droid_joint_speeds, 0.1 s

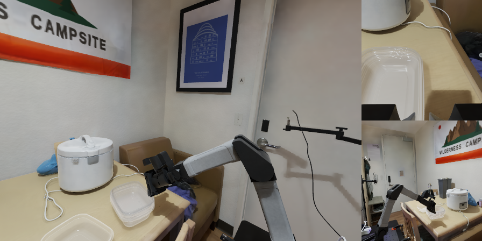R joints 10 113 79 -5 19 13, 520 48 87, 79 -19 -59, -22 -98 3, 22. Camera 82 480 520, 57 -81 -14, -81 -58 7

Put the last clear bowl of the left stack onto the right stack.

[0.07, -0.09, 0.61, -0.70, -0.07, 0.00, 0.70]
